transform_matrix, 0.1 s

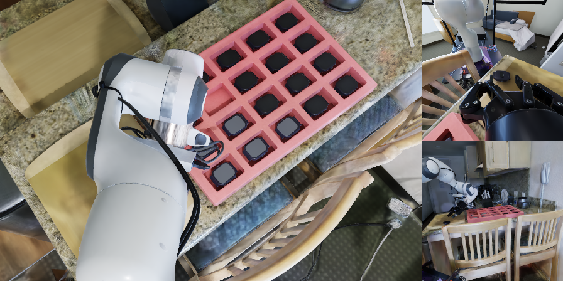R 430 91 65, -83 24 -50, 28 96 0, 66. Camera 308 -38 848, 35 0 -94, 0 -100 0
matrix: -0.482 0.281 -0.830 0.430 0.145 0.960 0.241 0.091 0.864 -0.004 -0.503 0.065; gripper: 0.066

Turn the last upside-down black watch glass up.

matrix: -0.451 0.325 -0.832 0.423 0.158 0.946 0.284 0.092 0.879 -0.004 -0.477 0.061; gripper: 0.065
